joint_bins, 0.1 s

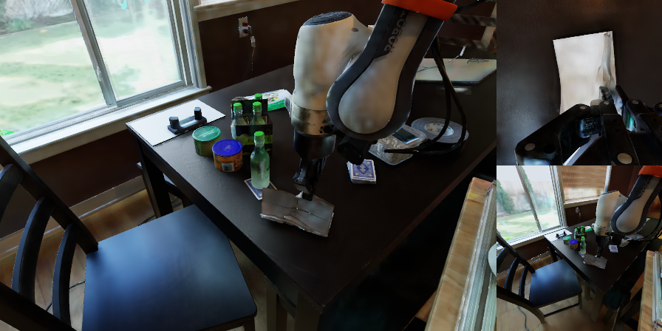R joints 3 9 3 -157 -4 166 5, 389 49 105, 0 0 -100, -12 99 0, 9. Camera 183 499 551, 51 -62 -60, -79 -61 -4

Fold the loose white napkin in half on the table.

127 130 128 128 128 129 127 0
